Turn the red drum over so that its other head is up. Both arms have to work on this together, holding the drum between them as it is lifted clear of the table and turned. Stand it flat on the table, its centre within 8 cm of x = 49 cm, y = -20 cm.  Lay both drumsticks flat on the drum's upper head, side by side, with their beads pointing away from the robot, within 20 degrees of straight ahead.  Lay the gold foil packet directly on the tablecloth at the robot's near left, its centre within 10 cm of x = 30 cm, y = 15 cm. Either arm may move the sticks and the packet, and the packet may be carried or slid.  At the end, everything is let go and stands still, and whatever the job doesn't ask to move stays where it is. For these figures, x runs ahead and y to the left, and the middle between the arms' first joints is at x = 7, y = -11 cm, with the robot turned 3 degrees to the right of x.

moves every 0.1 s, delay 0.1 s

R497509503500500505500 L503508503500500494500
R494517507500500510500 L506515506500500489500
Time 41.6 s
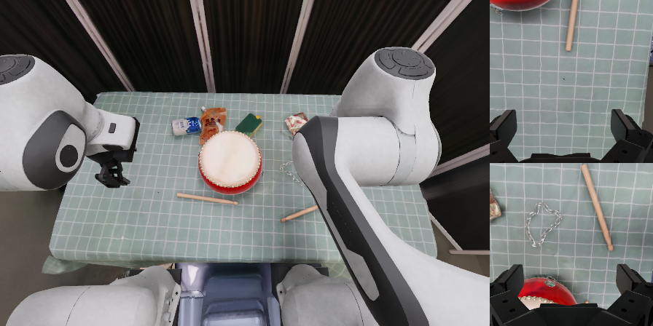C569 R552637301502600499500499400085e552553184 L427640299500600499500499400085e427553183

R486540516499499523485 L515535514501499475486
R479561523498498533485 L522554521501499463486
R475580529497497541474 L527570526500499454476
R475591533496497544487 L528580529499499450488
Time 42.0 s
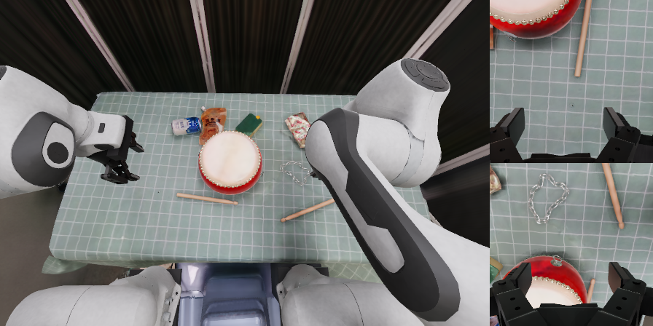C569 R547645305478597501500502400070e555551190 L431646303526597503501503400071e424551189

R475595535496498544476 L528583532498500450478
R478597537496498543487 L525583533497500453489
R489572531496498527488 L514564529497500470490
R490569533496497525487 L511560532497502472488
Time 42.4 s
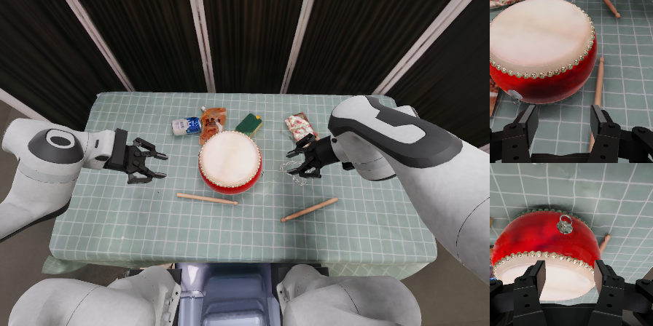C569 R538668312433575500501501400045e560546221 L441666309573568505504503400048e417547217

R492547528497498517488 L509544529498502480488
R485551530499498525489 L514546530499502473490
R491541523499498519500 L509541524500502478500
R492544522500498522492 L510549524500501472489
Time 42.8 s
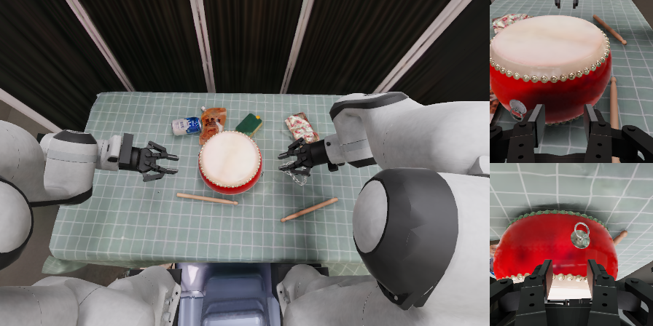C569 R534683319418557498502499400033e554553252 L445677316588547504504501400037e423553250

R493548522499499523492 L513557525500501467488
R493538518500499519493 L512550522500501471489
R497530513500499513500 L509546518500502477500
R499519509500499507500 L505531513501501486500
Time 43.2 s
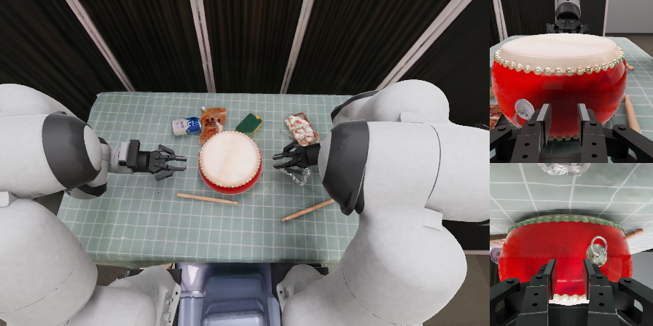C569 R531693324409540497503499400025e553565272 L449689321598520504504499400025e423570276

R499507507500500504500 L504514511501501492500
R498499506501500503500 L502502509502500496500
R499497505501501503500 L502496507
R499498503501501503500 L502497505
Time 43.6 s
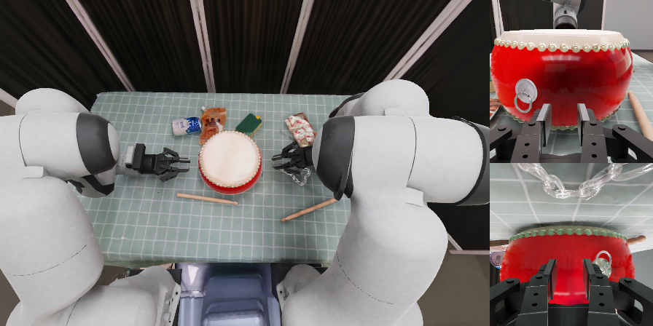C569 R531697325408538496504499400025e553570277 L449696323599512502502499400025e421581285

R499499502 L502497503
L502499502
hold
R500502501
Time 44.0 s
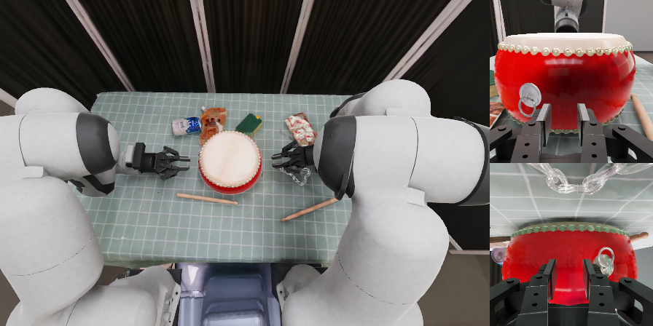C569 R531696326407536497503499400025e554570277 L450695324599511503503500400025e421581285

R500503500
R500503500
R500503500
R500502500
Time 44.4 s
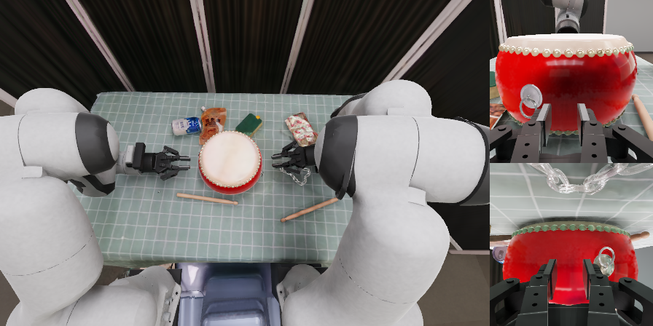C569 R531696326407536497503500400025e554570278 L450694324599510503503500400025e421581285

hold
hold
hold
hold
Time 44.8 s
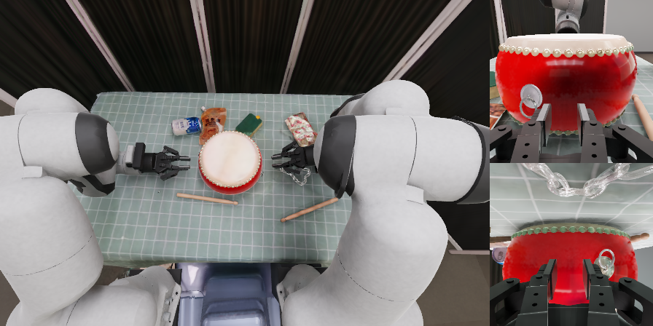C569 R531697326407536497503500400025e554571278 L450695324599510503503500400025e421581285

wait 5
R495501500 L505501501
R487502499 L511502502
R481503499 L517503502
R476505498 L521505502
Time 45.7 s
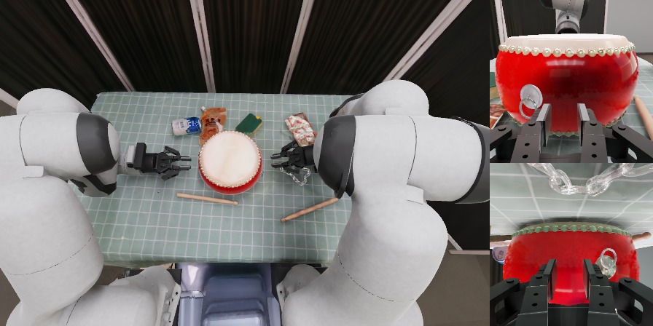C569 R529696326406535497503500400025e554571278 L451695324600509504504500400025e421581285

R475506497 L521506500
R476507495 L520507499
R478506494499500497500 L517506498499501503500
R481505493 L515504497499501503500
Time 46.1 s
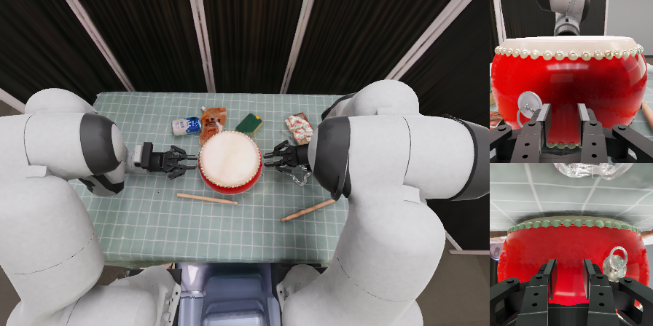C569 R522697327406533497504500400025e552571278 L457695325600508503503501400025e422582286

R484504493499500497505 L515503497499501503505
R479503493499500498505e491494494 L519503497499501503505
R474503492499500498510 L525503496499501502510
R470502490498499498505 L530503494499502502506
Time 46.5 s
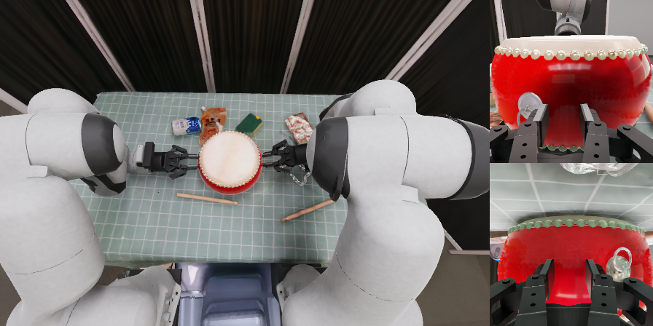C569 R521697327406533497503501400030e552571278 L458695326600508504504501400030e423582286

R468502490498499498509 L531502494499502502510
R465501488498498498500 L534502493499503502505
R467500487498497499507 L532501491499504503507
R469497487498498499500 L530501491499503503500
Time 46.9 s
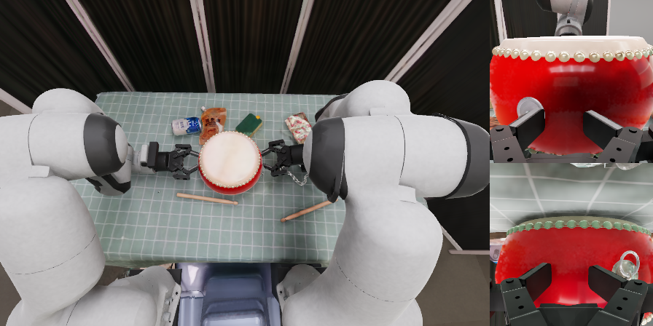C569 R517698328406534497503501400040e550571278 L462696326600507504504501400040e424582286

R477496489 L523500492499502503500
R481495490e494492492 L520499492498502503500e510491494
R480495489498499500500 L520499492498502502500
R477494488 L524499491498502502500
R469493487498498501500 L531498490498503502500
R462491486498497502500 L537497489498504501500
R453487485497496504500 L544493488499505500500
R446483483497495506500 L551488487499506498500
R445476485498495507500 L552481488499506497500
R445469486498495508500 L552474489499506496500
R446461486498495510500 L551466489499506495500
R447454486498495511500 L551459488499506494500
R448455485498495511500 L551459488499506494500
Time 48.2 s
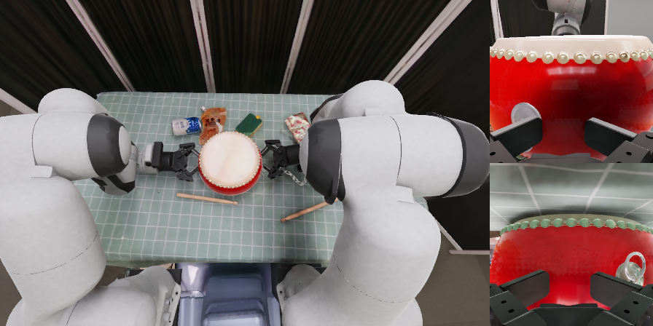C569 R515698327406533497504501400042e549571278 L465696326600507503503501400043e426582286

R452447484497495515500 L552448487499506493500
R453452482496495513500 L551451486499506493500
R456447480496494516500 L552443485498507493500
R457455479496494513500 L551448485497507493500
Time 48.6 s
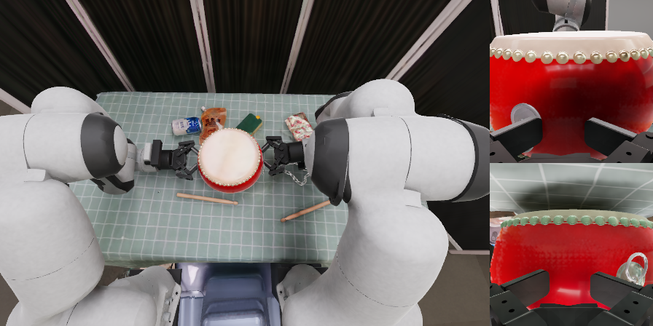C569 R515691329404527498503503400042e551570277 L465692327600506503503503400043e425579284

R457462478496493510500 L550453484497507493500
R462457477495493513500 L554446483497508492500
R461461477495492511500 L553451482497508492500
R461465477495492510500 L552455483497508493500
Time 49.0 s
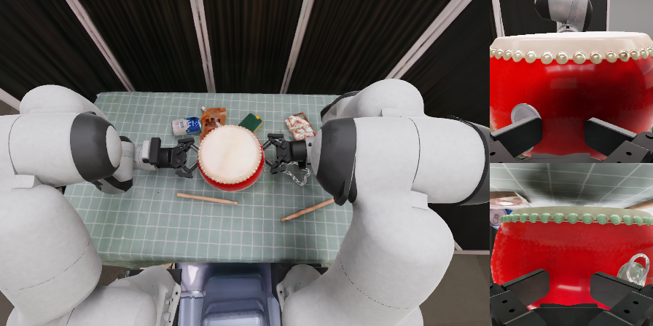C569 R515685329402519499502503400042e553569276 L466687327600505504504503400043e425576281

R465459477496492512500 L555447482497508492500
R464462478496491511500 L554451482497508493500
R462465478496491509500 L552455482497508493500
R467460479496491512500 L556450481498507493500
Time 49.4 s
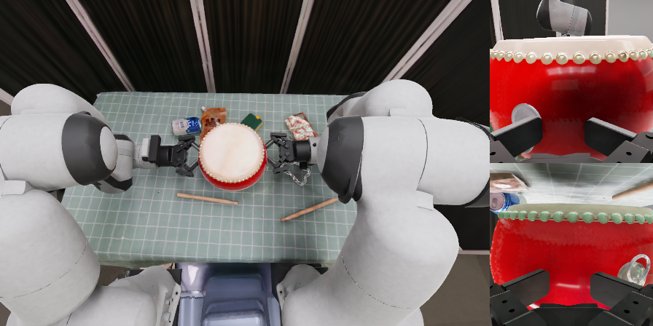C569 R517681328401512499501503400042e555569276 L468682326600502503503503400043e425573279

R464463480497491510500 L554456482498507494500
R469455479497491514500 L557449481498507493500
R467461481497491512500 L555454482497507494500
R469459481497490512500 L557453481497507494500
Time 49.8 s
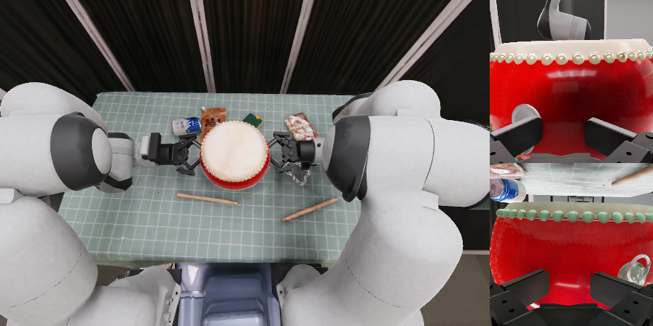C569 R519677327400505499501502400042e557569276 L470676326600500503503503400043e426570276

R471460481497490512500 L558453481497507494500
R468465482497490510500 L556459481498507494500
R465471483497490508500 L552464482498507495500
R462477483497490506500 L549470482497506496500
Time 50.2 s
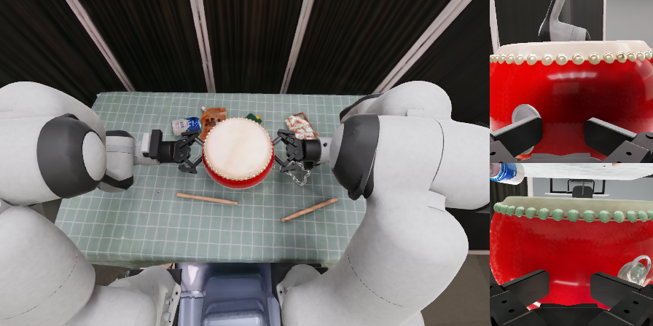C569 R523671326400497499501503400042e559569276 L473670325600498502502503400043e426567273

R460480483497490505500 L547473483497506496500
R459481483497490504500 L546475483497506496500
R459481483497490504500 L546475483497506496500
R459481483497490504500 L546475484498506496500
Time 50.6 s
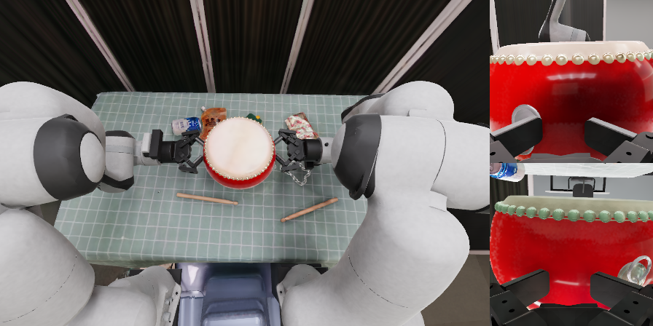C569 R523671326400497499501503400042e560569276 L474670325600497502502503400043e426566273

R459481483497490504500 L546475484498507496500
R459481483497490504500 L546474484498507496500
R459481483497490504500 L546474484498507496500
R459481483497490504500 L546474484498507496500
R459481483497490504500 L546474484498507496500
R459481483487490504500 L546474484488507496500
R459481483477489503500 L546474484478508497500
R459481483462488503500 L547474484463508497500
R459481483452488502500 L547474484453509497500
R459481483442488502500 L547475484443509497500
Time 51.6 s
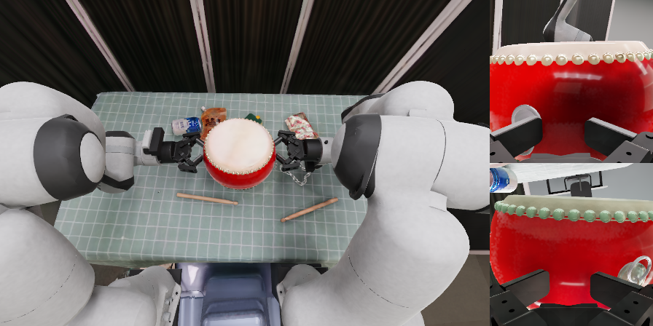C569 R523670326400497499501479402042e560569276 L474670325600497502502479402043e426566273

R459482483435487501500 L548475484436509497500
R458483483429487501500 L547475484430510497500
R458484483426487500500 L547475483427510497500
R457485483424487500500 L547476483425510497500
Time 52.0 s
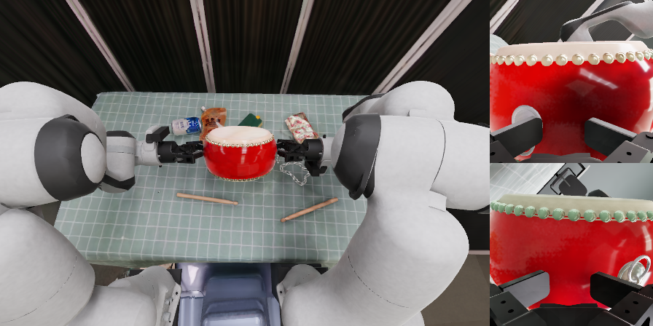C569 R523669326400496499504424435042e560569276 L474670326600497502499423436043e427566272

R457486484423487499500 L546476483426510498500
R457486484445488501500e486492493 L547477483446510498500
R456487484444488501500e486492493 L547477482446510498500
R456487484439488500500 L547477482440510498500
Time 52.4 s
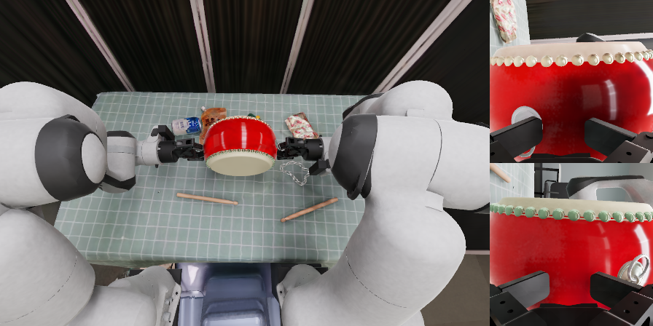C569 R523669326400496499504400499042e559569276 L475670326600496503496400499043e427566272

R456487484429487500500 L548477481430511498500e510486483
R456487484425487500500 L548477481428511498500e510486483
R456487484445488501500 L548478480447511498500
R456487484446488501500 L548478480448511498500
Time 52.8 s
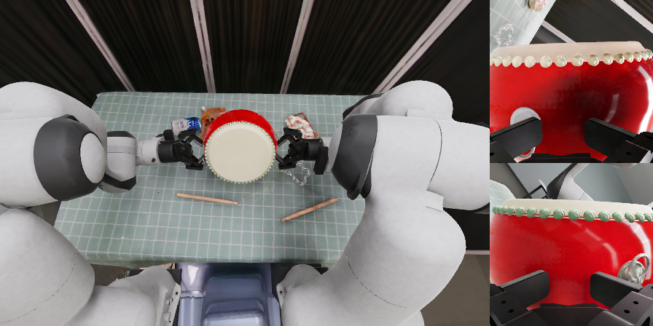C569 R523669326400496500503421561042e559569276 L475670327600496503495421562043e427566273

R456487484443488501500 L547477480444511498500
R456487484443488501500 L547477480444511498500
R455487484447488501500 L547477481448511498500
R455487484459488501500 L547478480460511498500
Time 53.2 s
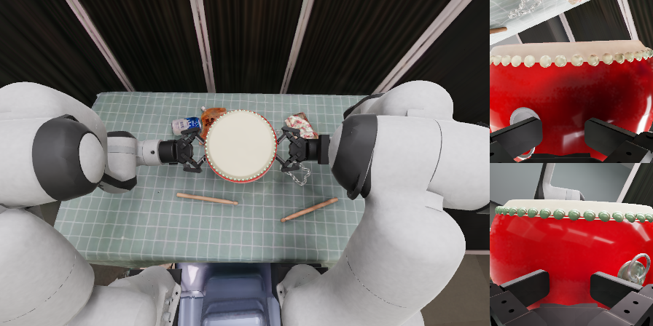C569 R524669326400496500501466594042e559569276 L475670326600495503495466594043e426566273

R454487484467489502500 L547477480469510498500
R457491483479490503500 L550482479481509500500
R460496483488490503500 L553487478489509502500
R465505481493491502500 L559496477494509506500
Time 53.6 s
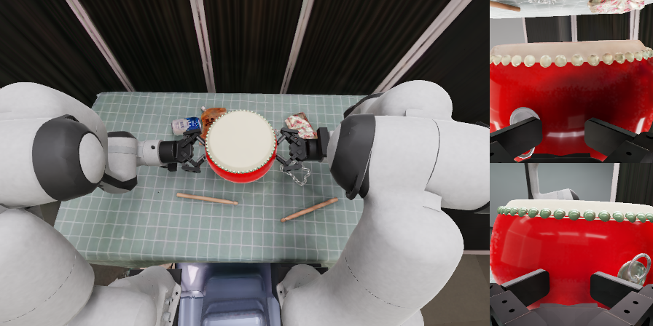C569 R524669326400497500500495600042e558569276 L475671326600496504496496600043e427566273

R468514480495491501500 L563502475497509509500
R471522480496490500500 L565508475498508512500
R471528480497490499500 L567510474498508513500
R469530481499489499500 L565510474498508513500
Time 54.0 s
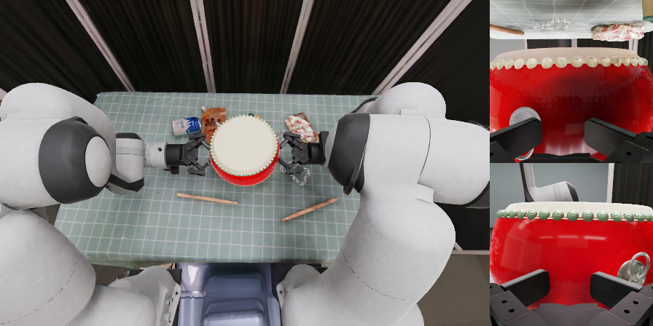C569 R528675325400499502502499600042e559572279 L479680326599509505495499600043e429566272

R466528481499489499500 L562508474498509513500
R463522482500488501500 L559502475499509509500
R461515483500488502500 L557496477499509506500
R459508485500488503500 L556489479499509502500
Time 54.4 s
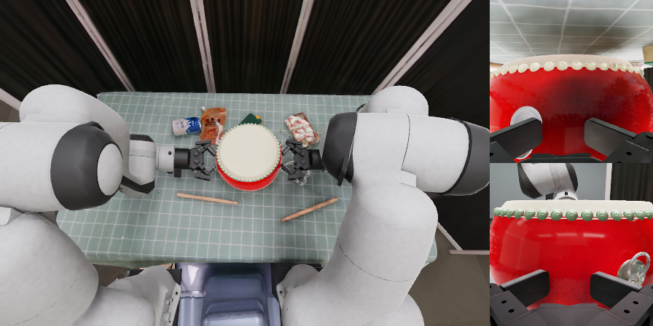C569 R531688324400505503503500600042e559578284 L482693324596527505495499600043e434566272

R458503485500488503500 L555486480499508499500
R457500486500489504500 L554485480499508497500
R457498486500489504500 L554486481499508496500
R457499485500489504500 L553489480499509496500
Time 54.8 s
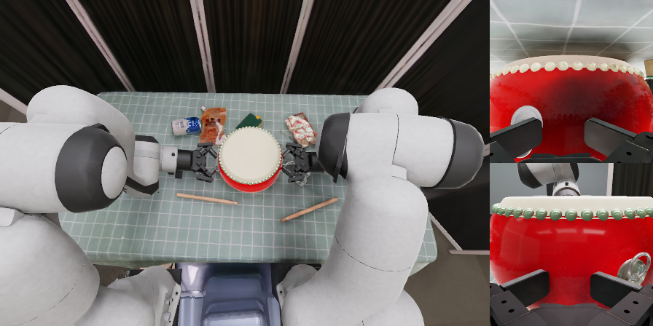C569 R532692324400507502502500600042e559582286 L483695324595531505495499600043e435566272

R456499485500489504500 L552492481499509497500
R456498486500489504500 L551494481499509497500
R456497486500489504500 L550495482499509497500
R456496487500489504500 L550495482499509497500
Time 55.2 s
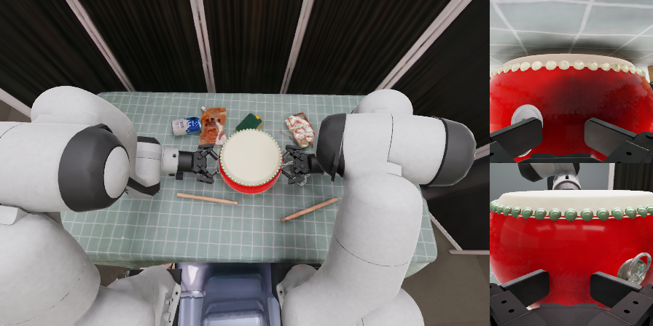C569 R533696323400509502502501600042e559584288 L483697323595532504495500600043e435567272

R457495487500490504500 L550495483500509497500
R457497486500490504500e489498500 L549498483499509498500
R457497486500490504500 L549498483499509498500
R457497486500490504500 L549498483499509498500e514502500
R457497486499489503500 L549498483499509498500
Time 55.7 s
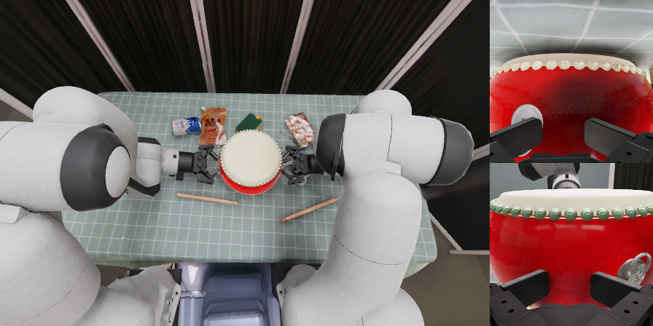C569 R533697323400508502502501600042e559584288 L483697323595532504495501600043e436567273

R457497486499489503500 L549498483499509498500
R457497486499489503500 L548498483499509498500
R457497486499489503500 L548498483499509498500
R457497486499489503500 L548498483499509498500
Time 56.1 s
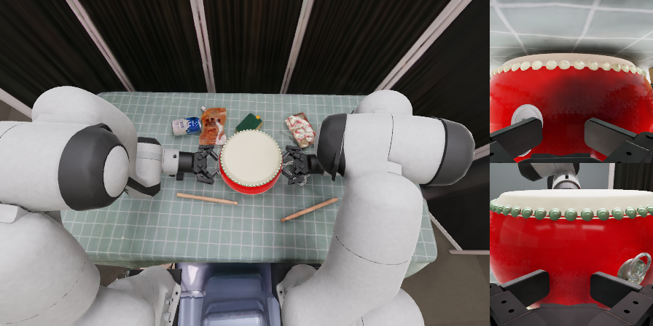C569 R533697323400508502502500600042e560584288 L483697323595532504495501600043e435567273

R457497486499489503500 L548498483499509498500
R457497486499489503500 L548498483499509498500
R457497486499489503500 L548498483499509498500
R457497486499489503500 L548498483499509498500
R457497486499489503500 L548498483499509498500
R457497486499489503500 L548498483499509498500
R463497488499490503500 L541499484499509499500
R469497489499491502500 L535500485499508499500
R486498493500492501500 L518502488500506501500
R503498497500493499500 L501503491500505502500
R520494500500494498500 L484501493500504504500
R537491503501496498500 L467498495501503505500
R548483500509496494500 L459490494508505509500
R554477495517495491500 L456480494516508513500
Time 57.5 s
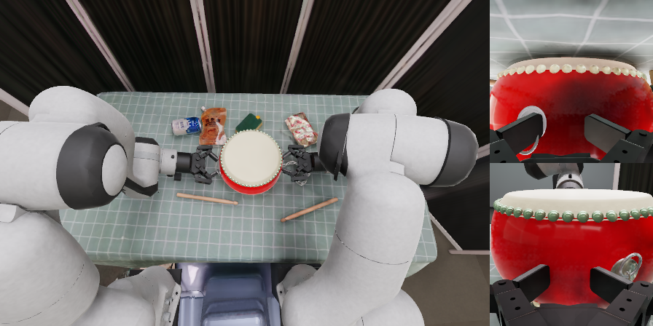C569 R539695325401510499499497600042e562583287 L478698322594534503497499600043e434566271

R550472487531491485500 L466470490528515519500
R543466482542487480500 L477461485538520525500
R537463480549482476500 L487456479543527528500
R532461478552479474500 L492454474545531530500
